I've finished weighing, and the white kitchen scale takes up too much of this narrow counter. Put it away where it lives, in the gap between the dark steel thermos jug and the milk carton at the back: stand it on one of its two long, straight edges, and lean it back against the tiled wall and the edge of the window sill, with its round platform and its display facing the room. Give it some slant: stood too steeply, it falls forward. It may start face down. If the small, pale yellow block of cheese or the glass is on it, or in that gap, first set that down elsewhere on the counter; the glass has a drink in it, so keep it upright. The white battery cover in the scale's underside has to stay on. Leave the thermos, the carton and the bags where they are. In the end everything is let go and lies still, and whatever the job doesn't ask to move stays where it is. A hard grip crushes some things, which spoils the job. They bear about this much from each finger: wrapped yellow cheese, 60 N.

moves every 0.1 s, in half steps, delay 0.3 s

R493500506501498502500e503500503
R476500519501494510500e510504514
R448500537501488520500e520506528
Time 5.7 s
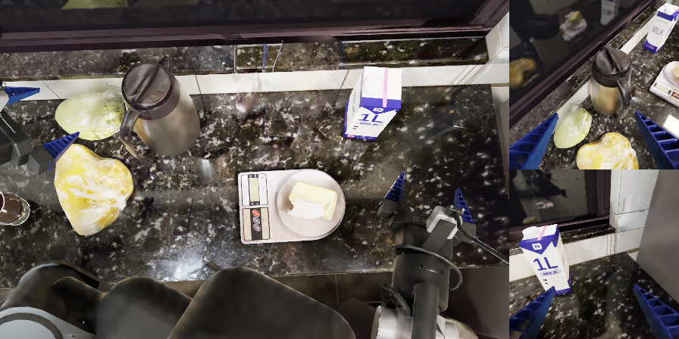C577 R580718296526524593596504472104e547713169 L417690320559556558569503427103e371652214

R419498554501484529500e528508544
R393498563497478534500e536508559
R368496566493472537500e544504571
R352494560489468538500e549498582
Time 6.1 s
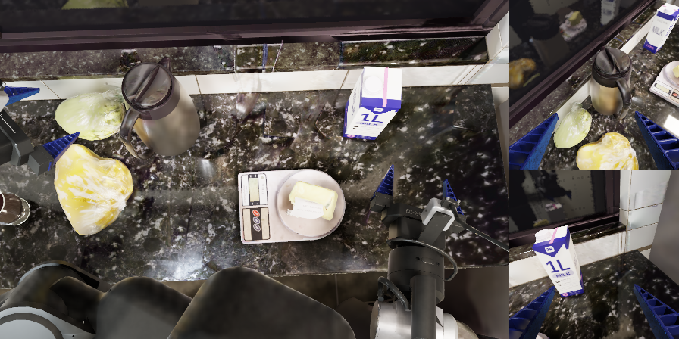C577 R573718301519526595596514477104e550713173 L417690320559556558569503427103e371652214

R339498547481464538500e549490593
R336502529474464534500e549482601
R341508509465466526500e551472607
R354518487459468517500e548460610
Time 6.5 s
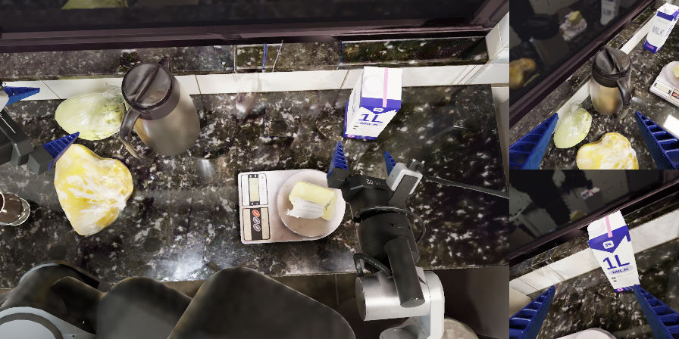C577 R545718313491534594591541494104e558713187 L417690320559556558569503427103e371652214

R378526470455472508500e545448608
R409536454450478499500e540438605
R444540444449486489500e534428599
R480542441451492478500e528422592
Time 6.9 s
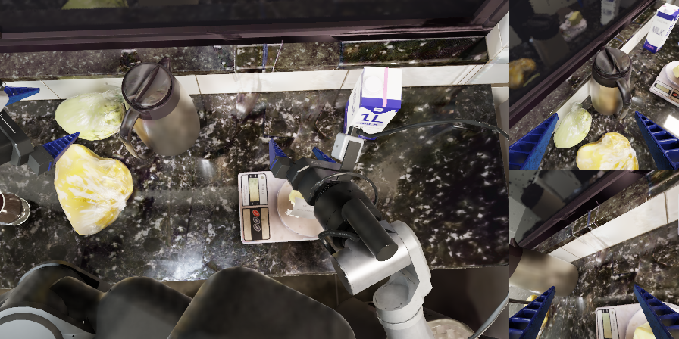C577 R514721313463553576582557500104e568707208 L417690320559556558569503427103e371652214

R514538445455500471500e522416583
R541528450460508465500e517414572
R561516455465514462500e511414563
R571504465471516462500e507418552
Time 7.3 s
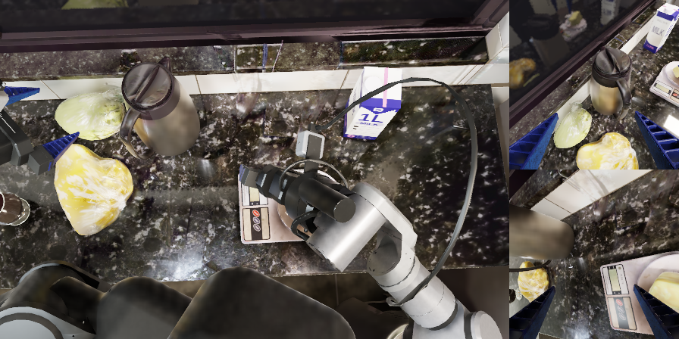C577 R504729301463580548587548487104e574692228 L417690320559556558569503427103e371652214

R577496471478518464500e504426540
R575488478485520467500e502434531
R564486483488518472500e500446523
R547486490492512479500e498460517
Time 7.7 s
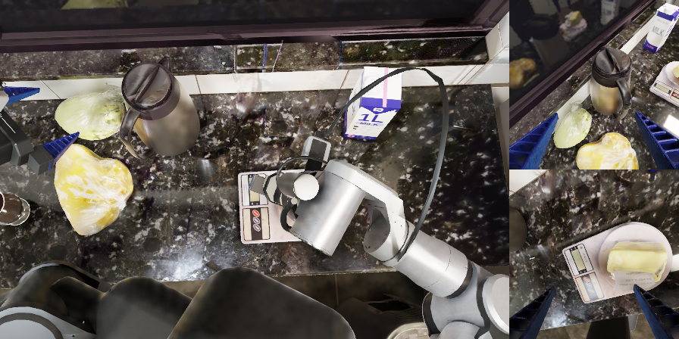C577 R516732292489595529593520468104e576676240 L417690320559556558569503427103e371652214

R530490496497508488500e500476508
R514496498498504494500e501490502
R506500498
hold
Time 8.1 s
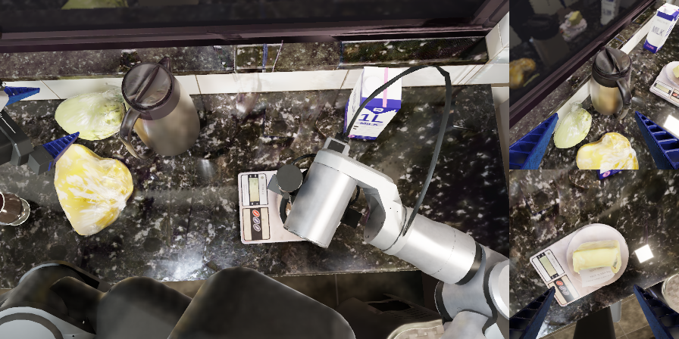C577 R527729289508597522591502458104e577666245 L417690320559556558569503427103e371652214

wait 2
R501530504500496500500
R502560508500492500500
R503564503498494501500e503508495
R503556505e501502498
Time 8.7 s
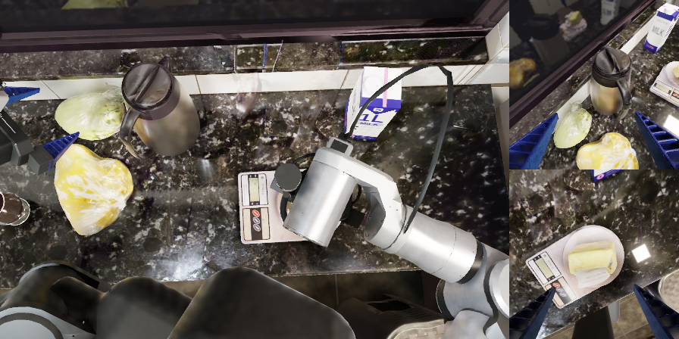C577 R528730289510597521590500457104e577665245 L417690320559556558569503427103e371652214

R509554512
R506538507
R503534503
R501536510
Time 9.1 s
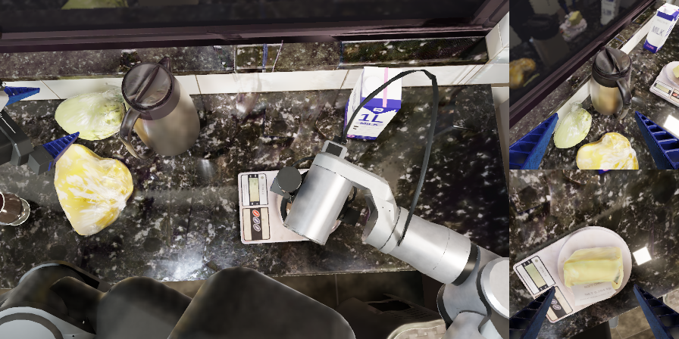C577 R528742291509597522592500460104e577668244 L417690320559556558569503427103e371652214

R503538505
R501526504
R501518502
R500510500500498500493
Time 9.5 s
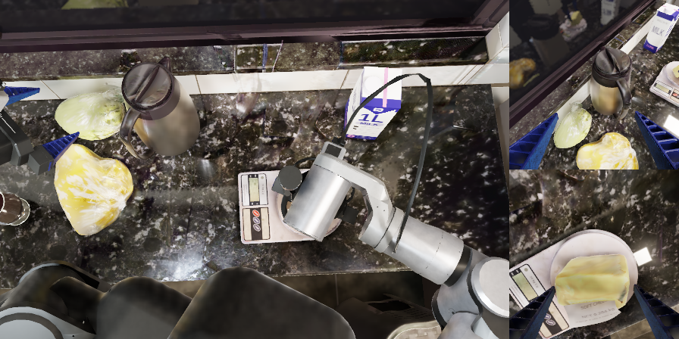C577 R529749292509597521592500460104e576671244 L417690320559556558569503427103e371652214

R500504500500498500493
R498502501500498500486
R500502500500500500486
R500502500500500500486
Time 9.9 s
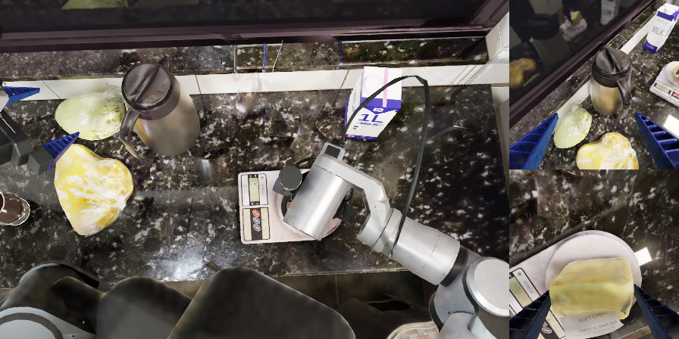C577 R530752293509597521592500460100e575673243 L417690320559556558569503427103e371652214

R500502500500500500486
R500500500500500500493
R500500500500500500493
R500480500500500500493
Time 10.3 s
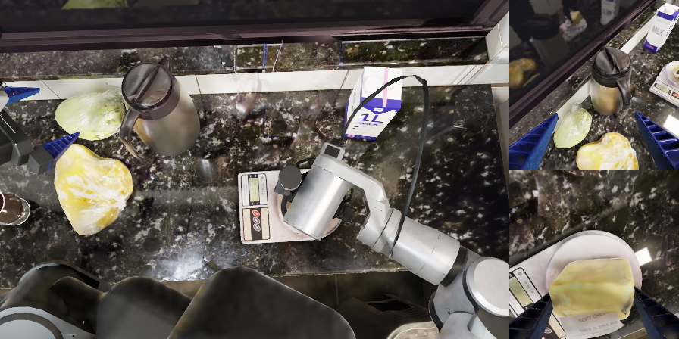C577 R529752293509597521592500460093e575673243 L417690320559556558569503427103e371652214

R500460500
R500466506
R500484508
R501496502
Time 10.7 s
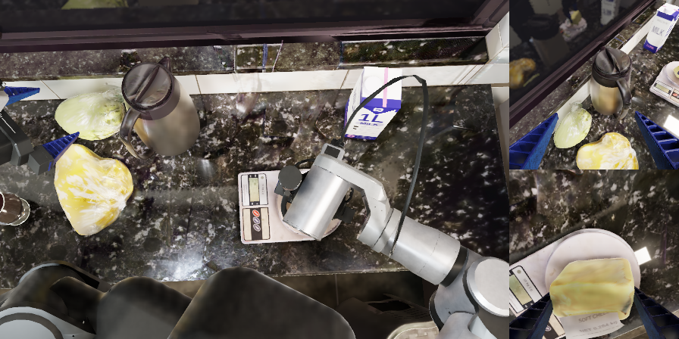C577 R530750292509597520592499461093e575672244 L417690320559556558569503427103e371652214

R501496502
R501496502
R499496502
R499496502
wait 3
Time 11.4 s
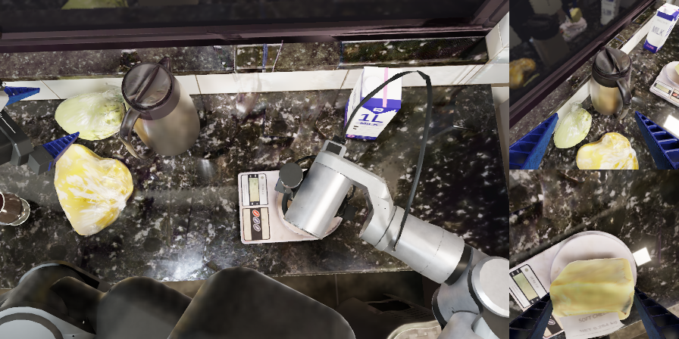C577 R530747293509597521592500460093e576670244 L417690320559556558569503427103e371652214

hold
R531498498
R561498494
R577500494
R544500495
R545500497
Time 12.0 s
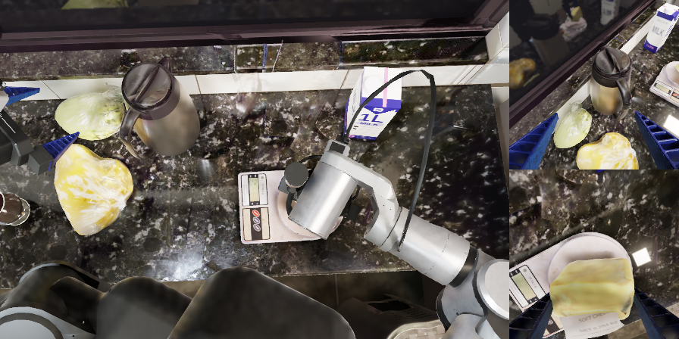C577 R533747293509597521592500461093e578670242 L417690320559556558569503427103e371652214

R557502497
R578502496500504500490
R545502498
R546504502
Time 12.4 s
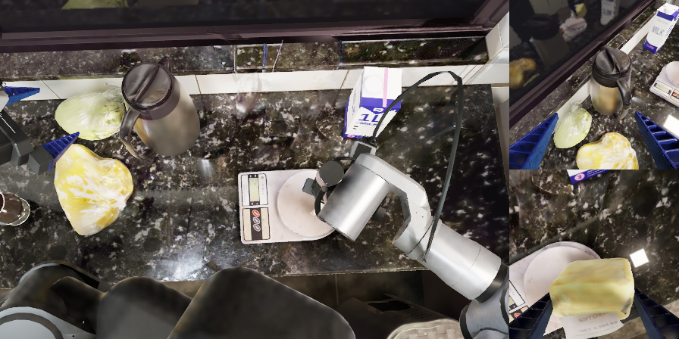C577 R545746292509597521592500461093e585668236 L417690320559556558569503427103e371652214

R559508503
R581508501
R546506500
R547508504
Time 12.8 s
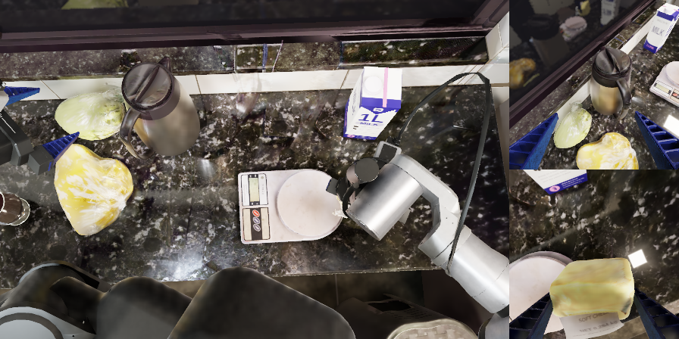C577 R556747292509597521592500460093e590666231 L417690320559556558569503427103e371652214

R558512509
R579514508
R547510506
R545518505
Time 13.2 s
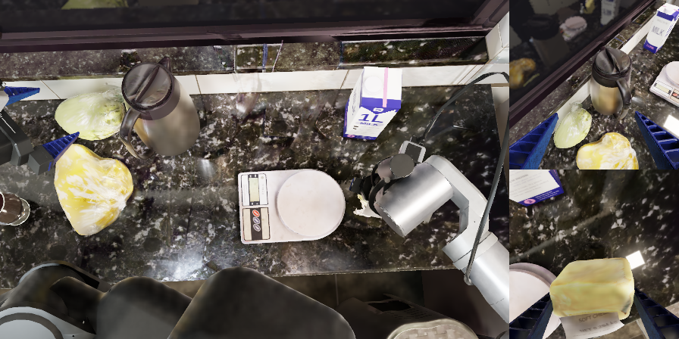C577 R568748292509597521592500460093e593665226 L417690320559556558569503427103e371652214

R554528509501502502490
R548524502
R525532500
R507548502
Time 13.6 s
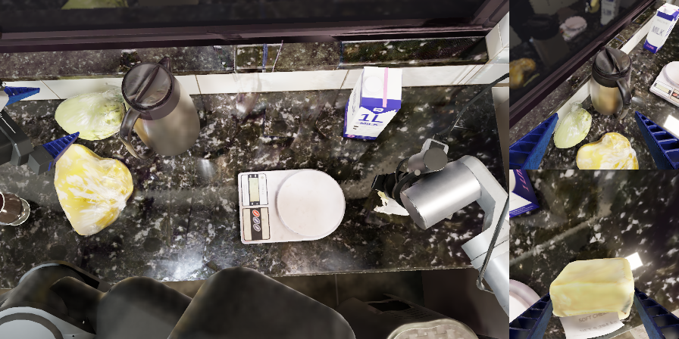C577 R579751294509597521592500460093e594665224 L417690320559556558569503427103e371652214

R505546497
R503532495
R502514499500500500514
R499508498500500500511
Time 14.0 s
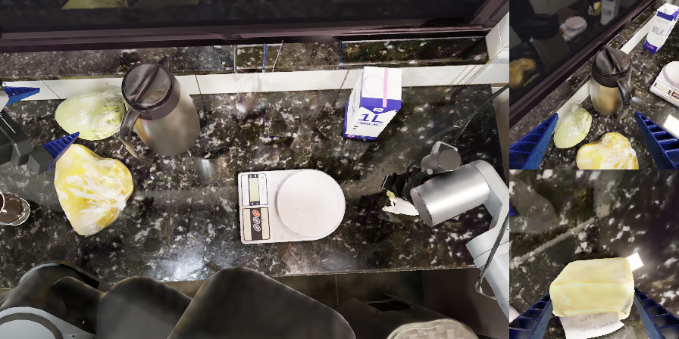C577 R584758295509597521591501458093e593668224 L417690320559556558569503427103e371652214

R502504499500500500508
hold
R501504498
R499504498
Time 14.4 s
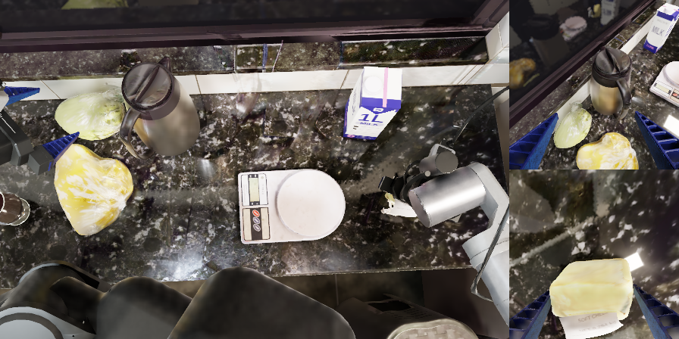C577 R584761295509597521591501458102e593669224 L417690320559556558569503427103e371652214

R498472494
R496440491
R499420496
R497422495
R499454498
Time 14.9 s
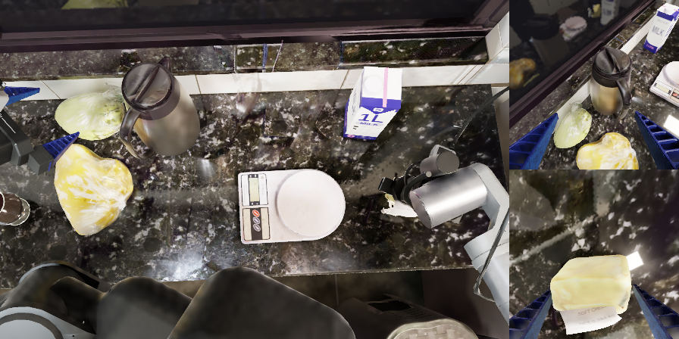C577 R584758293509597521591501458103e594668223 L417690320559556558569503427103e371652214

R501484502
hold
hold
R491466496499498498500
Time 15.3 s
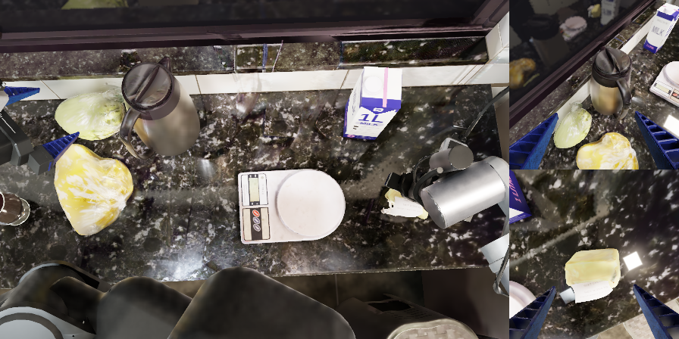C577 R583746293509597521591501458103e596661221 L417690320559556558569503427103e371652214

R480430493
R456452507506492498500
R440496514506486498500
R428518511504484501500
R431518512504486501500
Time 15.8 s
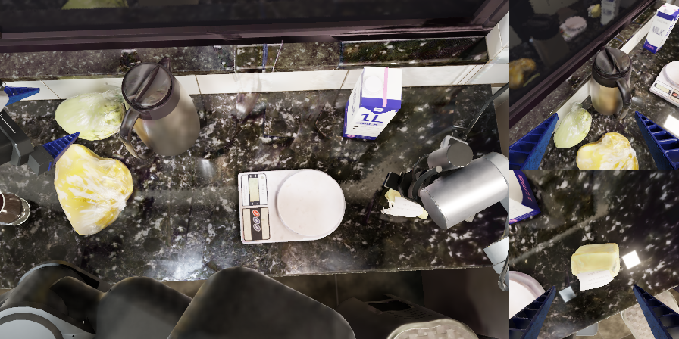C577 R580738292509597522591500460103e597659222 L417690320559556558569503427103e371652214

R431520514504488499500
R429522514504488499500
R455512508504490499500
R457512509504490499500
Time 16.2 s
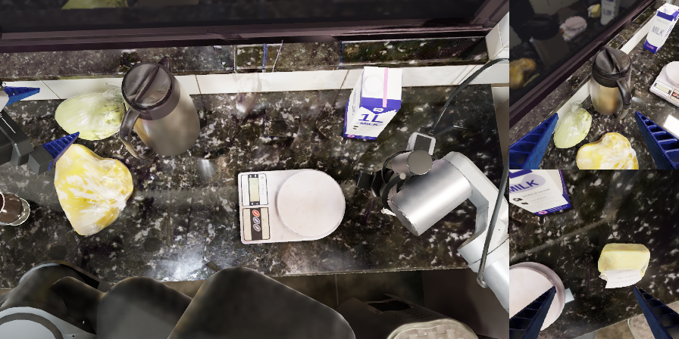C577 R567741295507596526595501469103e594661225 L417690320559556558569503427103e371652214

R444516517504490499500
R426520517504488499500
R457510511504492499500
R459510511502492499496
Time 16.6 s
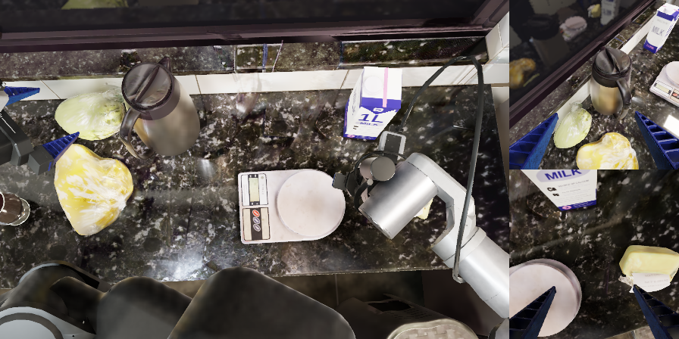C577 R556744298506595529597501476103e591664230 L417690320559556558569503427103e371652214

R447512520504490499500
R429516523504488499500
R458510515504494499500
R458510515502494499494
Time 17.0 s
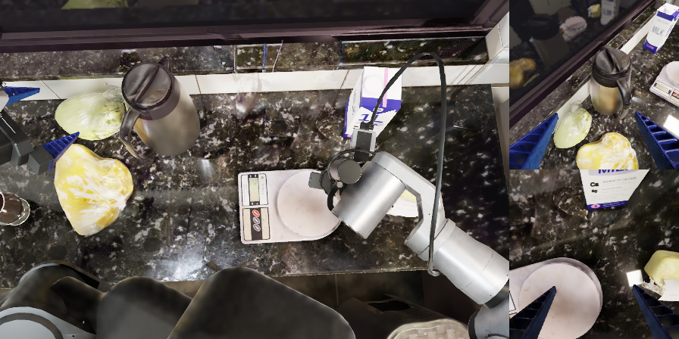C577 R544746301504595532598501482101e586667235 L417690320559556558569503427103e371652214

R448512522504490499494
R432512526504488499500
R461508517502492499500
R459508519504492499495
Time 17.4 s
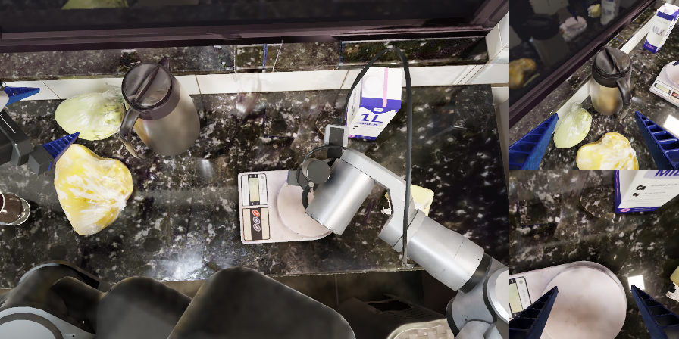C577 R534749305503594535599501489096e579670241 L417690320559556558569503427103e371652214

R448512524503492497495
R434512524504490499500
R461508518504494499500
R471508516502494499494
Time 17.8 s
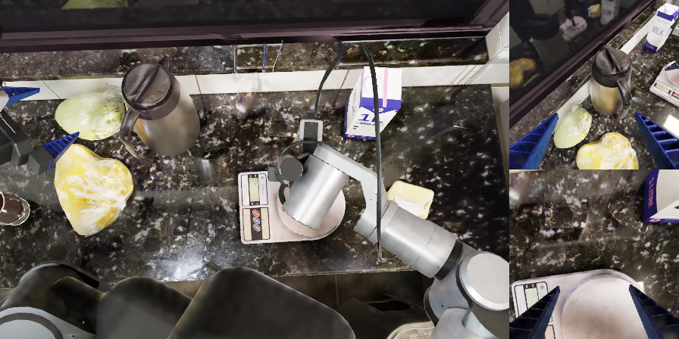C577 R523751309501593537600501495091e572672246 L417690320559556558569503427103e371652214

R469506516502494499494
R469506514502494499500
R476506512
R482504509502496499500
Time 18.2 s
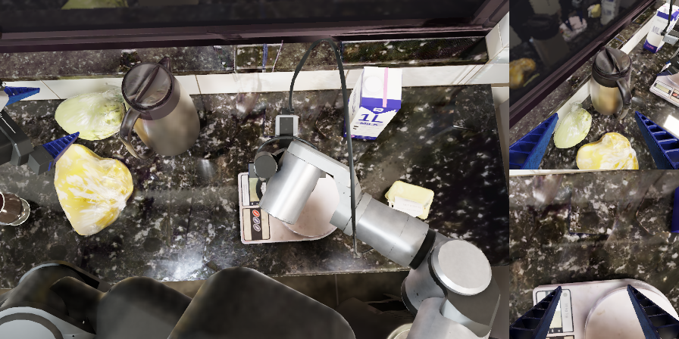C577 R514752312499592539600501500086e564674250 L417690320559556558569503427103e371652214

R484502508
R487502507
R487502507502498499500
R487504507
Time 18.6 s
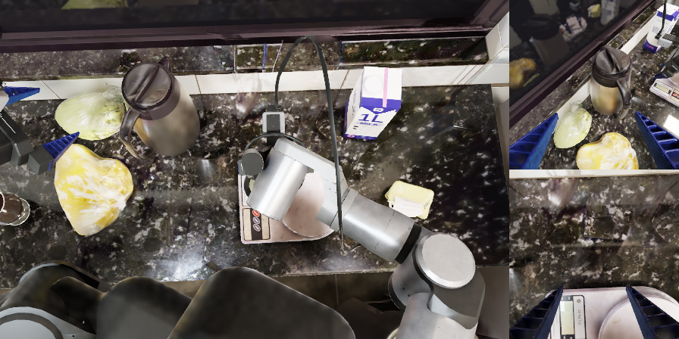C577 R509753314498592539600501503084e560674252 L417690320559556558569503427103e371652214

R487504506501496498500
R493502504
hold
hold
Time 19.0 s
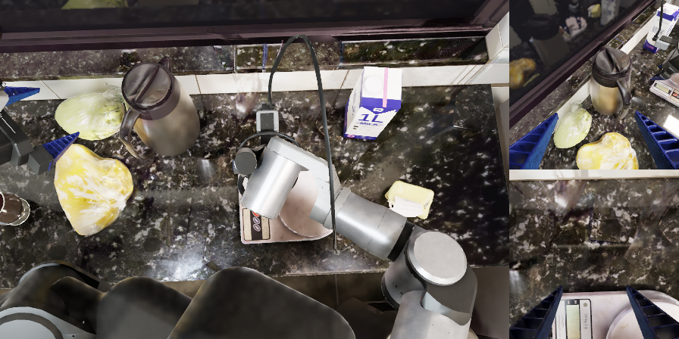C577 R506754316498592540600501505084e558675252 L417690320559556558569503427103e371652214

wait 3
R500516500
R499534498
R500546492
R502548491
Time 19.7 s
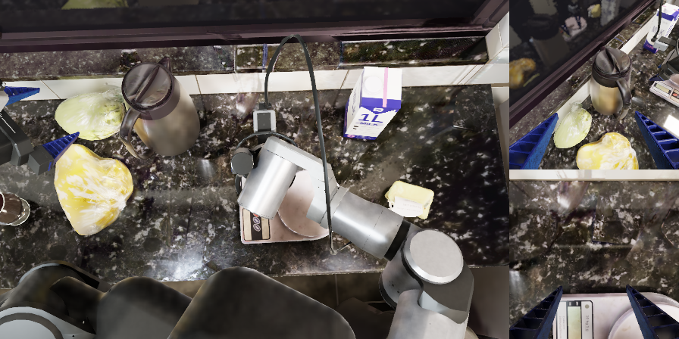C577 R505754316498591541600500506084e557675253 L417690320559556558569503427103e371652214

R497528474499492502500
R492510455498484501500
R484502446498474501500
R479502444498466501500
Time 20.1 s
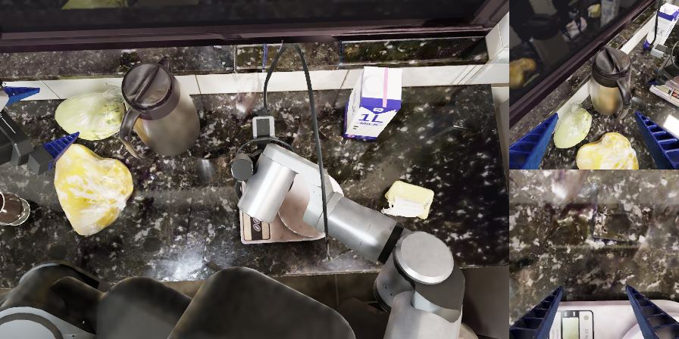C577 R505762315497591541600500507084e556678251 L417690320559556558569503427103e371652214

R483504442498464501500
R484504440498464499500
R490502440498464499500
R492502440498464501500
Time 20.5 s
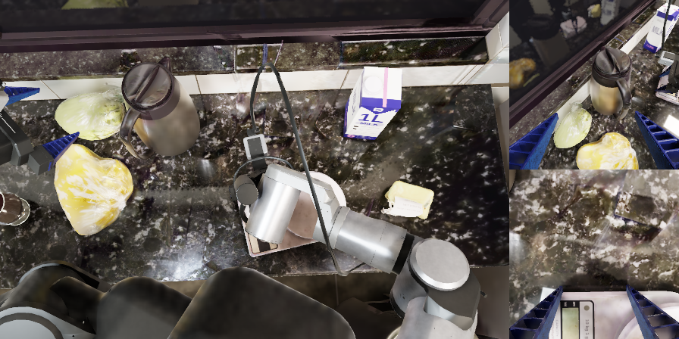C577 R502762305489591539596500527084e562678249 L417690320559556558569503427103e371652214

R499502442498464501500
R501502440496464499500e530480490
R507502440498464499500
R509500442498464499500
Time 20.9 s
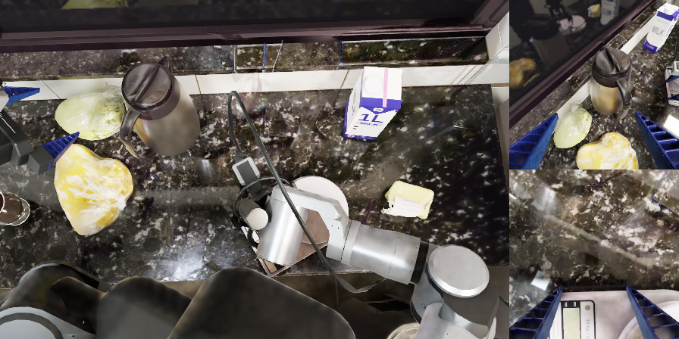C577 R499762294480592535586500552084e568677246 L417690320559556558569503427103e371652214

R514502443498464499500
R516502444498464499500
R523502444498466499500
R523500446499466498500
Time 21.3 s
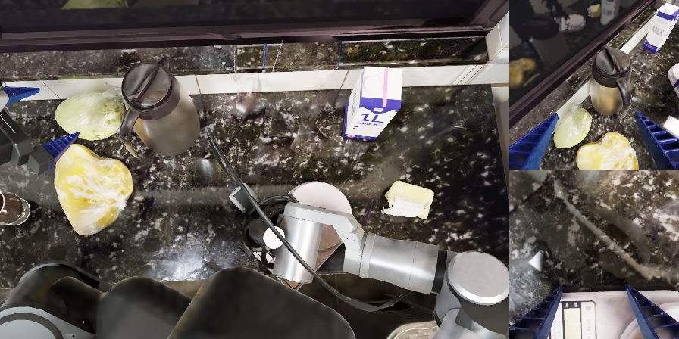C577 R500763282472592526569500573084e575673244 L417690320559556558569503427103e371652214

R528500449499464498500
R530502449498464499500
R536502455498466499500
R538500455498466499500
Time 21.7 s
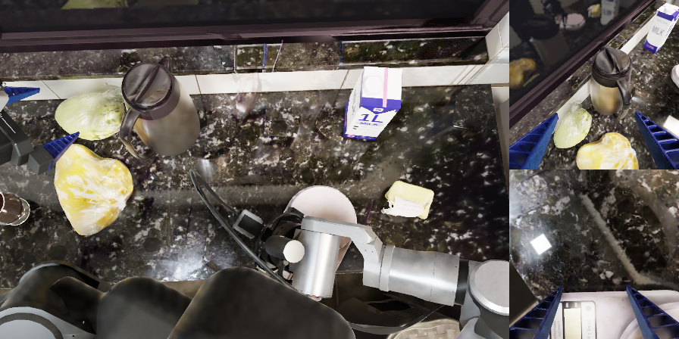C577 R504763272467593518547500588084e581668240 L417690320559556558569503427103e371652214

R541500460499466498500
R541500460499466498500
R545500465499466498500
R547500467499466498500e527490468
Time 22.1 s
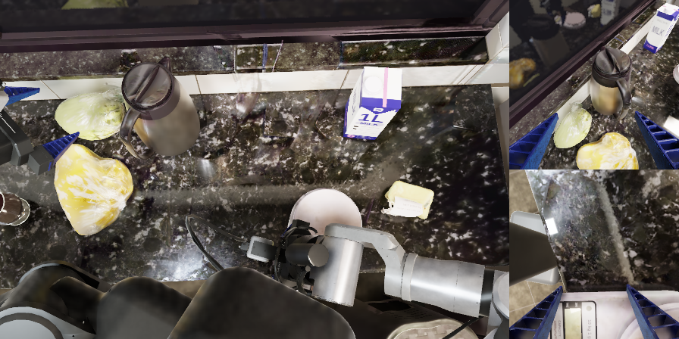C577 R511763262464593508521500598084e586662237 L417690320559556558569503427103e371652214

R526462481499484498500e526482466
R501422489499502502500
R486434493499516513500
R494472485498528517500
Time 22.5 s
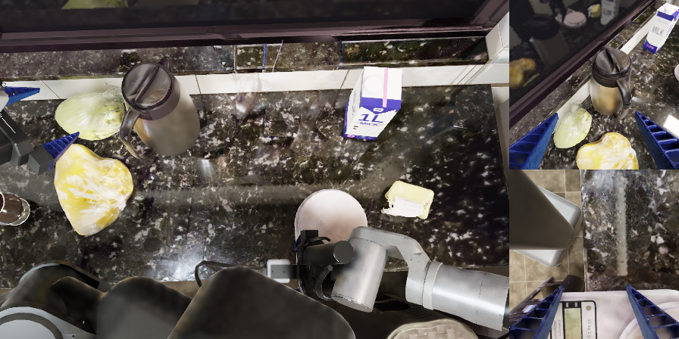C577 R520762256464593499498500600084e591657232 L417690320559556558569503427103e371652214

R495490474495534520500
R493490475495534520500
R494492477495534520500
R493490475495534520500
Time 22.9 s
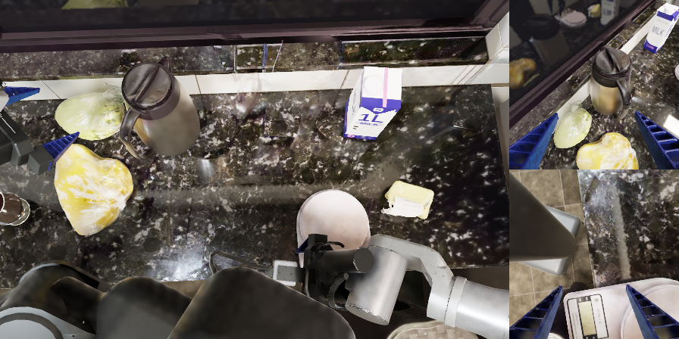C577 R519752253457590503511502599084e596653223 L417690320559556558569503427103e371652214

R493490475497534519500
R494490477497534521500
R493492475495534522500
R496492476495534520500
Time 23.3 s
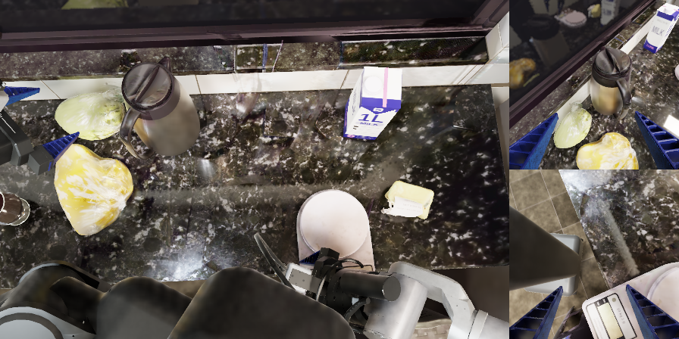C577 R518750249446583513535508593084e601654211 L417690320559556558569503427103e371652214

R493490475495532520500
R496490476495534522500
R496490476495534522500
R495492474495532520500
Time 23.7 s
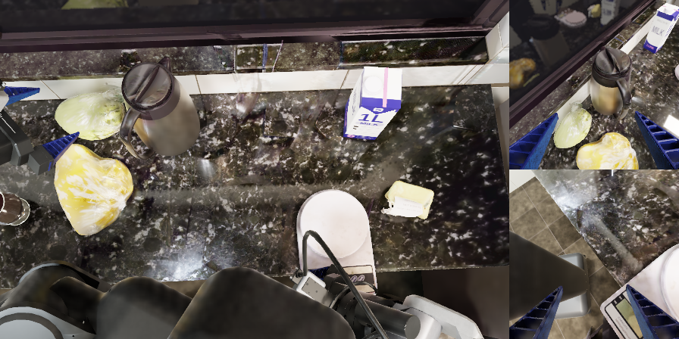C577 R517748245439575526555516582084e603655197 L417690320559556558569503427103e371652214

R496494478495532520500
R501496479495532522500
R505496480495532522500
R507500480493532522500
